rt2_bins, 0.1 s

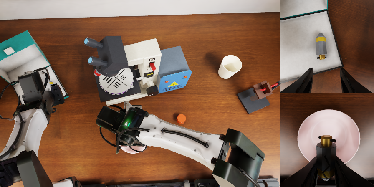R 178 57 94, 8 2 -100, -5 -100 -3, 24. L 353 347 92, 56 14 -82, 29 -96 3, 42. Camera 24 44 888, 37 -3 -93, -4 -100 1

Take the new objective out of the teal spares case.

0 128 128 128 128 128 128 218 128 128 128 128 128 128 140
